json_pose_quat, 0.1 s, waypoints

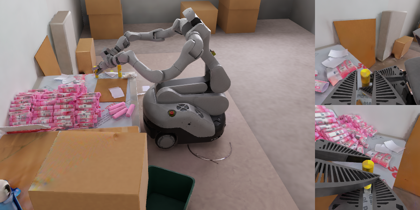R 696 -177 43, 70 42 -58, 52 -85 0, 23. L 698 -175 87, 66 -58 -49, -66 -75 -1, 45. Base. Camera 431 1846 1084, -9 -82 -56, -99 11 0
{"right": {"position": [0.696, -0.177, 0.043], "rotation": [0.124, -0.855, -0.240, -0.443], "gripper": 0.023}, "left": {"position": [0.698, -0.175, 0.087], "rotation": [0.177, 0.806, -0.307, 0.474], "gripper": 0.045}, "base": [0.000, 0.000, 0.000]}

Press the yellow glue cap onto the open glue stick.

{"right": {"position": [0.697, -0.178, 0.043], "rotation": [0.123, -0.854, -0.240, -0.445], "gripper": 0.000}, "left": {"position": [0.698, -0.176, 0.086], "rotation": [0.178, 0.806, -0.307, 0.474], "gripper": 0.050}, "base": [0.000, 0.000, -0.001]}
